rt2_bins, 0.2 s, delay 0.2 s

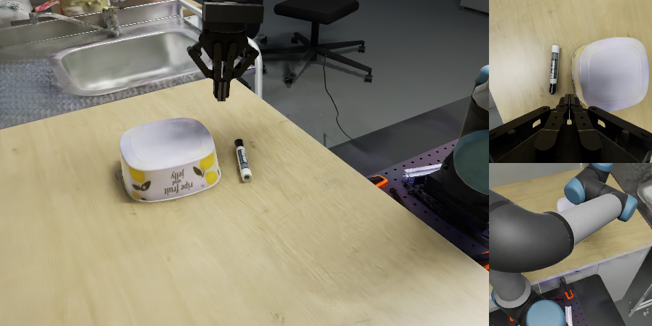R 390 -297 133, 16 9 -98, 95 -29 12, 1. Camera 716 373 491, -40 -72 -57, -87 50 -3

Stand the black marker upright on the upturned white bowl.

0 118 129 115 154 123 125 186
